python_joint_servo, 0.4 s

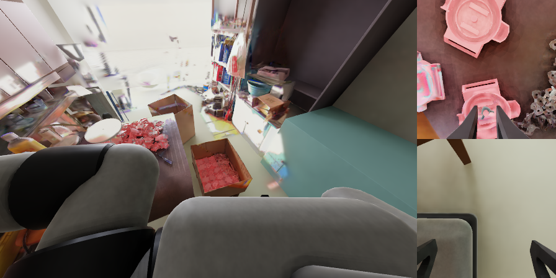R joints 43 26 5 -101 11 31 -5, 240 -274 -282, 38 1 -93, 0 -100 -1, 89. L joints -4 100 -31 -84 67 20 -32, 326 608 21, 29 -4 -96, -13 -99 0, 17. Torso joints 474. Base. Camera 65 62 563, 69 0 -72, 1 -100 1
right.servo_j([0.748, 0.457, 0.092, -1.760, 0.186, 0.541, -0.085])
right.gripper.move(0.089)
left.servo_j([-0.064, 1.753, -0.542, -1.472, 1.164, 0.342, -0.560])
left.gripper.move(0.017)
torso.move(0.474)
base.move(0.000, 0.000, 0.000)

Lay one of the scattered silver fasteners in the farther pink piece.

left.servo_j([-0.064, 1.758, -0.543, -1.478, 1.178, 0.342, -0.560])
left.gripper.move(0.014)
